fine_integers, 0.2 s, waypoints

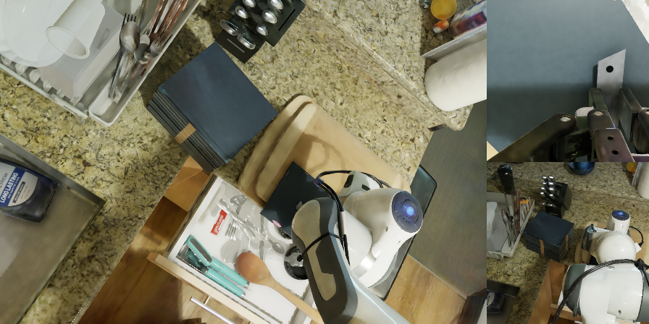R 503 -274 71, 2 0 -100, -35 94 -1, 16. Camera 425 240 1000, 19 -35 -92, 3 -93 36
50286,-27424,7090,-5628,30711,-68,1643

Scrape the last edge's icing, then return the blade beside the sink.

47169,-28079,7304,-1577,31117,-161,0
